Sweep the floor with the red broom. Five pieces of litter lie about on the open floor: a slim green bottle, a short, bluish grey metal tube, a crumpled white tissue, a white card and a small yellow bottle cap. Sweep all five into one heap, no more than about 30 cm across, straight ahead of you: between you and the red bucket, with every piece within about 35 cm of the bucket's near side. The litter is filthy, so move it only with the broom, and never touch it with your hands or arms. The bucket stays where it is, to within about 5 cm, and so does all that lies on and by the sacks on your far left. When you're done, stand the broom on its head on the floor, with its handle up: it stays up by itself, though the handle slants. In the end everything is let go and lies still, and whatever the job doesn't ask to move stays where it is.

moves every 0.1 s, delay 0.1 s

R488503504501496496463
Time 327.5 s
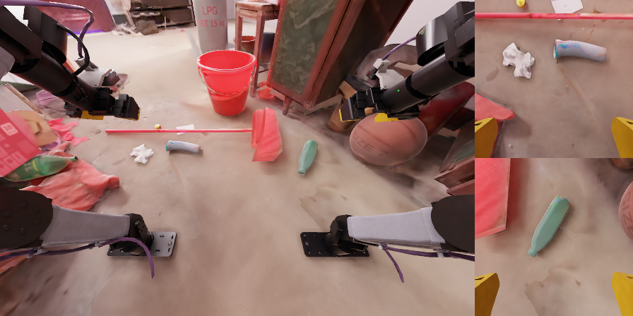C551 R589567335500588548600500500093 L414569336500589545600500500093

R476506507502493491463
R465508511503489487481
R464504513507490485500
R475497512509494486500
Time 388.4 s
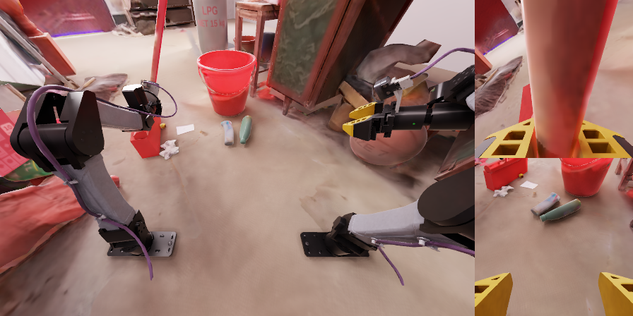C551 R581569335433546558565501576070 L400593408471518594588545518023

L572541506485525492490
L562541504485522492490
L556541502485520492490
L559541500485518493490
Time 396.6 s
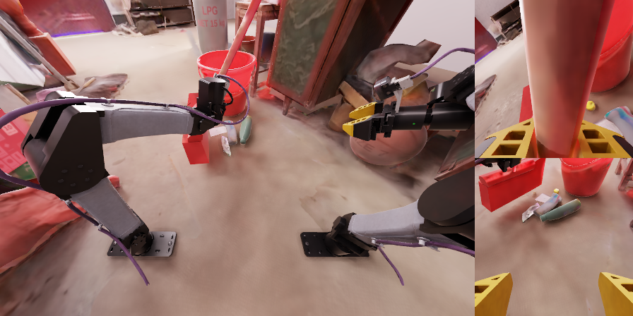C551 R581569335433546558565501576070 L475578384483521596587548505023

L503483460502499500490
L504488454501499502490
L502489462
L503489463500499502490
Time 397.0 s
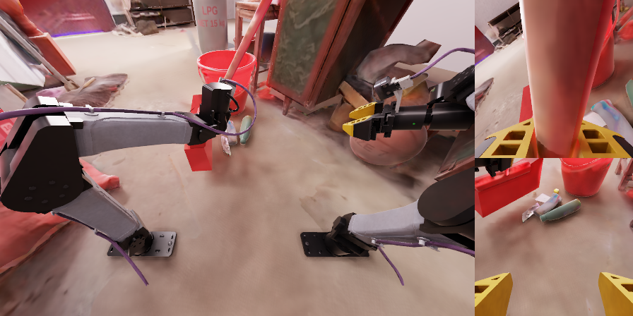C551 R581569335433546558565501576070 L481576374487519597588548502023

L502491461
L503494455499498503490
L500495463499498503490
L499496463499499503490
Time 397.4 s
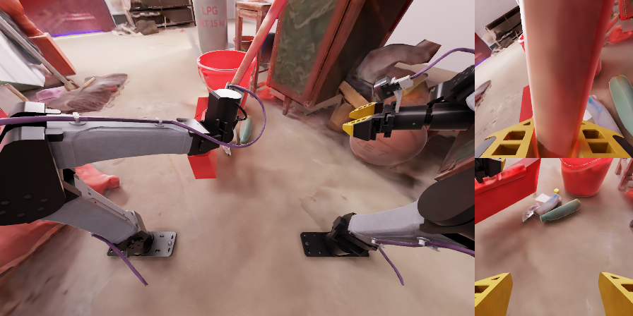C551 R581569335433546558565501576070 L488575363491518598588547499023

L498497462499498504490
L500497456498498505490
L499497464499498504490
L498497465499498504490
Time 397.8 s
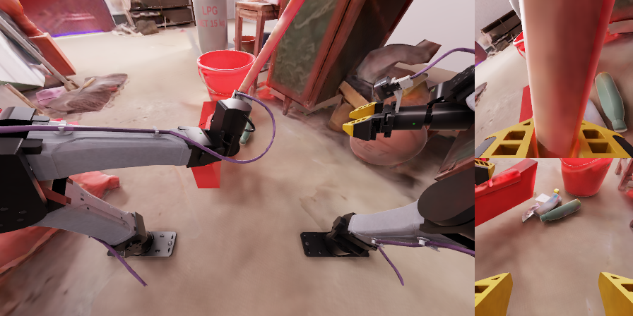C551 R581569335433546558565501576070 L494575352495518598588547496023

L496498464499497505490
L497499458499497507490
L495498465499497506490
L495499466499497506490
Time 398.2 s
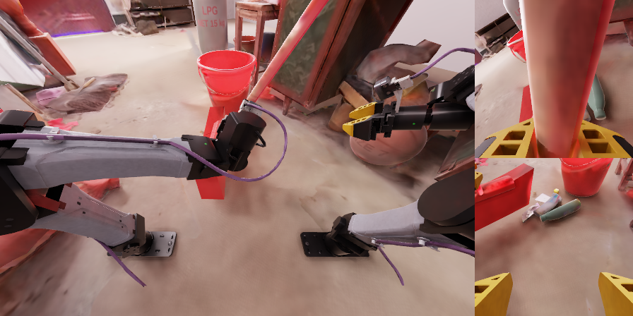C551 R581569335433546558565501576070 L500576342500518598588547492023

L494500466500496506490
L497500462501496506490
L496496471501496506490
L494505477502495506490
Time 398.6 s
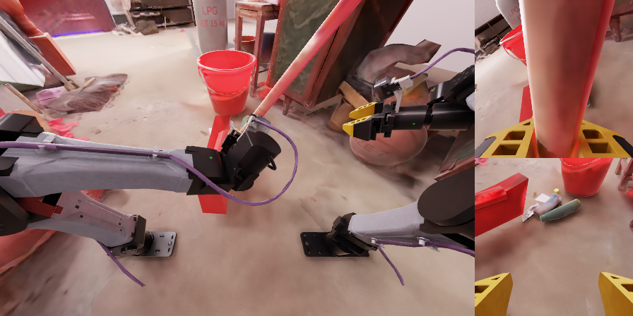C551 R581569335433546558565501576070 L504578330504520598588546487023

L493518480503494508490
L494529479503494511490
L493538483501496511490
L488542491500496511490
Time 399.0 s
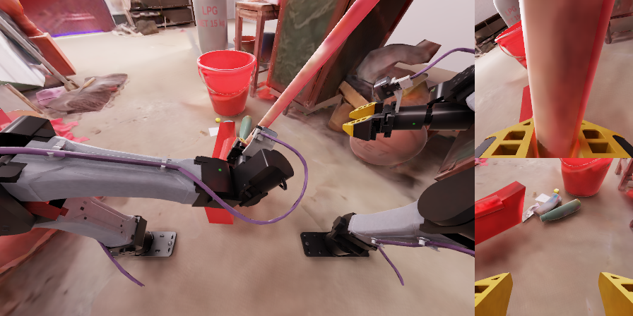C551 R581569335433546558565501576070 L508582324505520598589543487023

L480536506500495510490
L481529517499496509490
L484516528499496507490
L488510535499497507490
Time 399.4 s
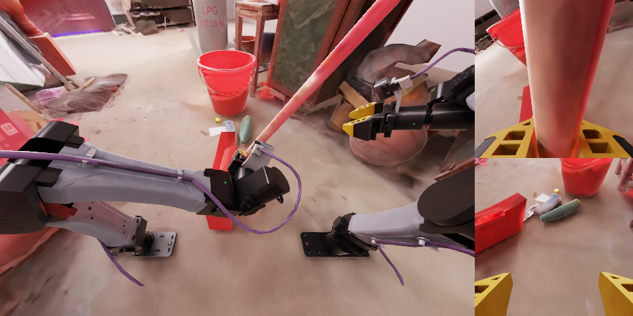C551 R581569335433546558565501576070 L507592324504521598589543486023

L489512537499498510490
L492514535499500512490
L495514534498501512490
L496514534497501511490
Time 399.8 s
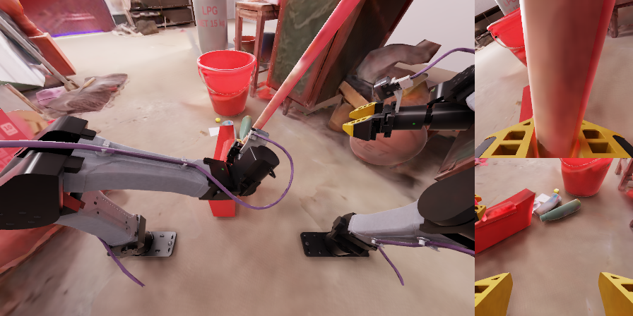C551 R581569335433546558565501576070 L506591336502521598591541489023

L496513531497501510490
L497514528496502510490
L497507508498501511490
L498500489500501511490
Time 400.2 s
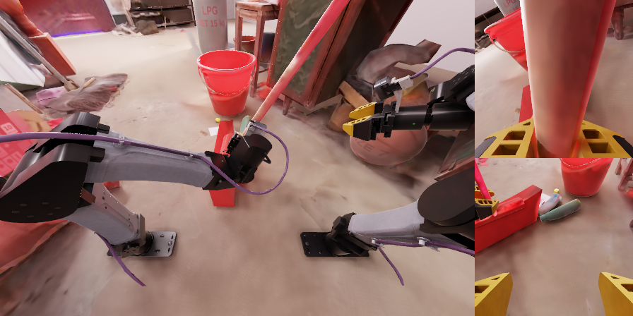C551 R581569335433546558565501576070 L506592345502520598591541489023

L484493485500499511490
L468487486501497510490
L457484491501496509490
L448480498501495509490
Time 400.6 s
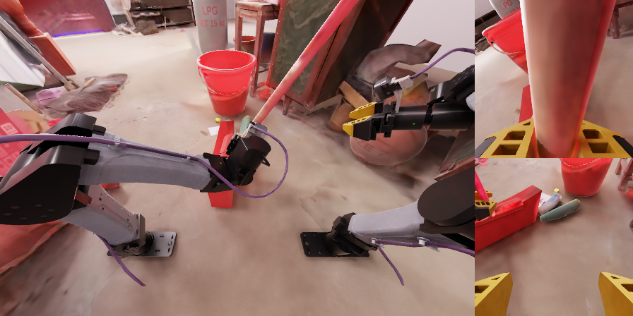C551 R581569335433546558565501576070 L505591342505520598589543487023

L445481505500494508490
L443485510499494509490
L457493506498496509490
L462497508497498509490
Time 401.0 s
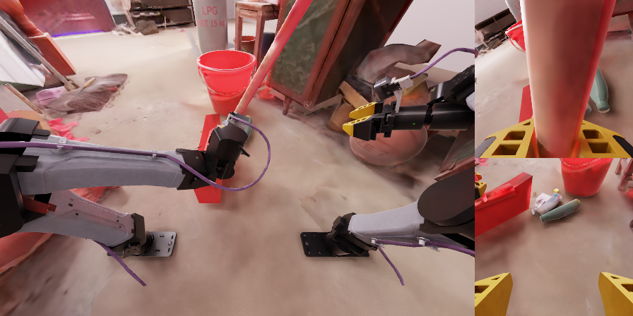C551 R581569335433546558565501576070 L490584344498517598591542494023

L462500510497500509490
L456500515497500509490
L463498511497500508490
L469496513498501506490
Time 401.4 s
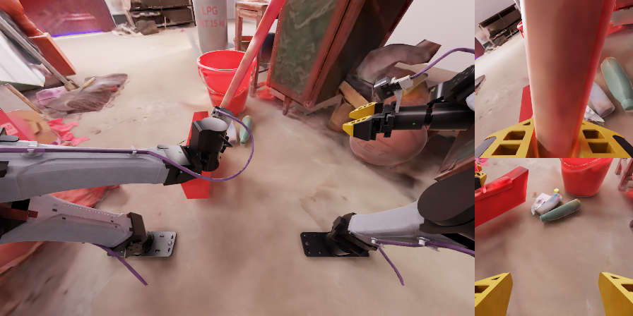C551 R581569335433546558565501576070 L478583349494519598590544497023

L472497517499502505490
L467499522499502504490
L472498517500501504490
L475494517
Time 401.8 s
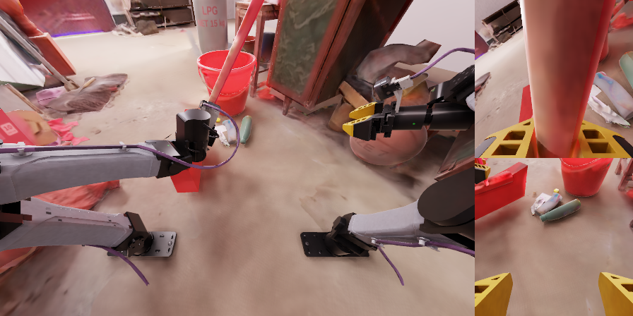C551 R581569335433546558565501576070 L468584357491521597589546498023

L476491519502503501490
L472490524503503499490
L476490519503501500490
L480495518502502501490
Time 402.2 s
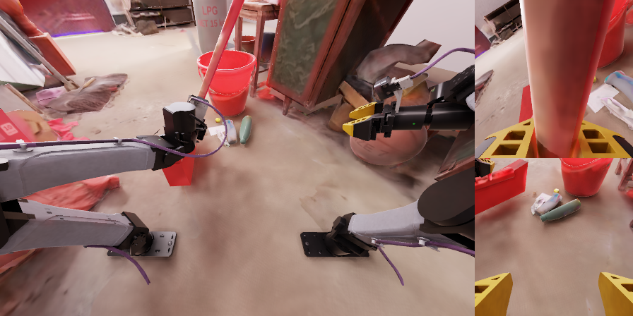C551 R581569335433546558565501576070 L458584364489521597589546500023

L484499519502503501490
L484502521502504501490
L483501520502503501490
L491497513503503501490
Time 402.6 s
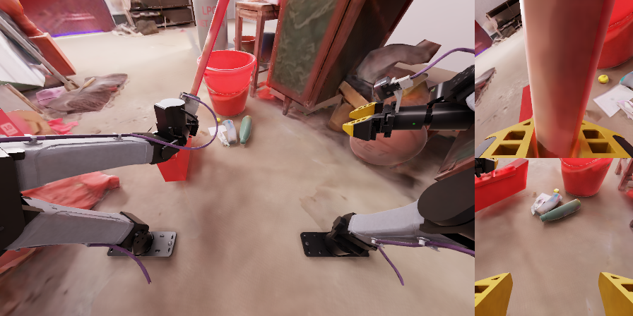C551 R581569335433546558565501576070 L451586370488522597589545501023

L499498507503504501490
L502500503503504501490
L501503502503503501490
L498506501503502502490
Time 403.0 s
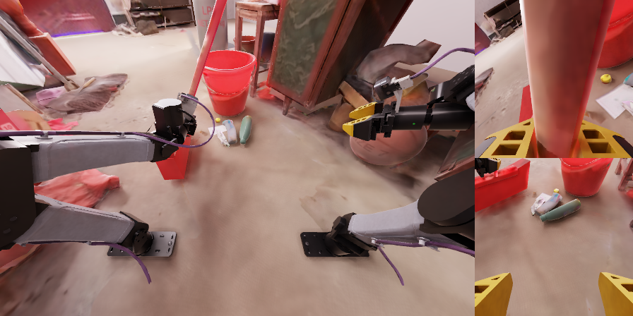C551 R581569335433546558565501576070 L449588372490522597589545499023

L497506501502501502490
L497503501503501502490
L497501502503501501490
L497502502503501501490
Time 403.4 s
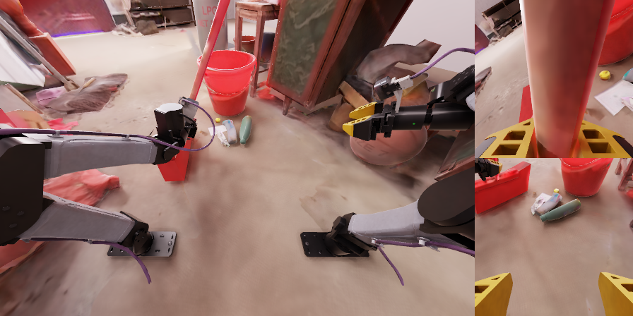C551 R581569335433546558565501576070 L449591372490522597589545499023

L497501501
L498500500
L498500500
hold
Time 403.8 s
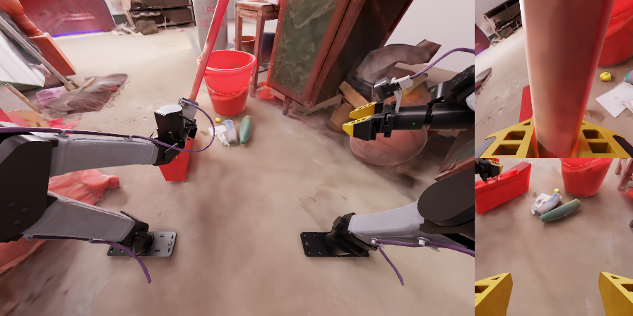C551 R581569335433546558565501576070 L449592373490521597590544500023

hold
L498500499
hold
hold
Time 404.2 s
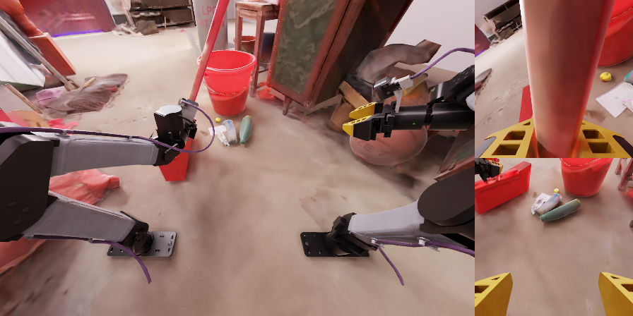C551 R581569335433546558565501576070 L449592373491520598589545499023

hold
hold
hold
hold
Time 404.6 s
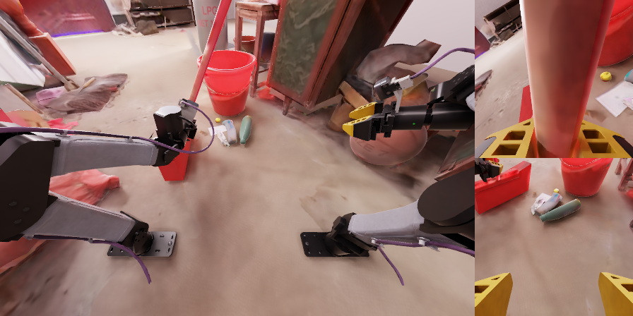C551 R581569335433546558565501576070 L449592373491520598589546499023

hold
L499499499500499500540
L499499498500499500540
L499499497499499500540
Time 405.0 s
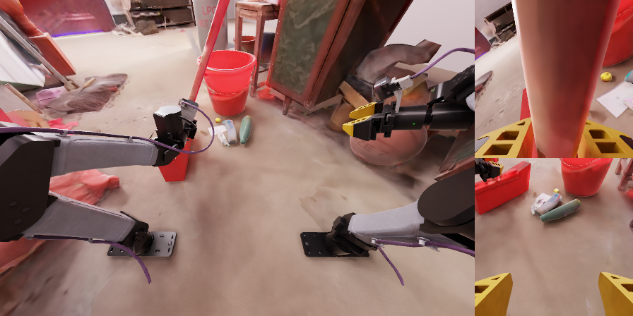C551 R581569335433546558565501576070 L449591373491518598589546499046

L499504495497499500519
L501502483496499500514
L502501471496499500505
L502499459495499500500
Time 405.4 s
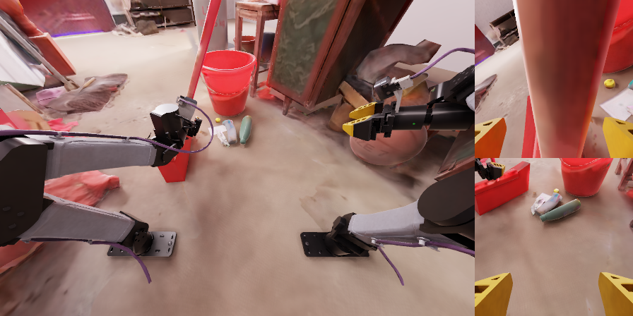C551 R581569335433546558565501576070 L448587372490514599589546502079

L505503455492500501500
L503510461490499502500
L502509460488498503500
L501507457486498504500
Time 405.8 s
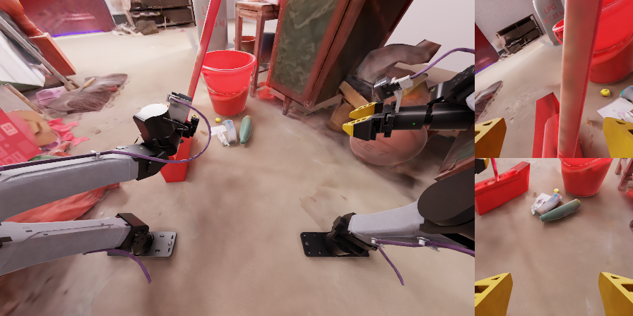C551 R581569335433546558565501576070 L450577359492508599590543504079

L501497453486498504500
L499488454487497504500
L499486462488496504500
L497490468488496504500
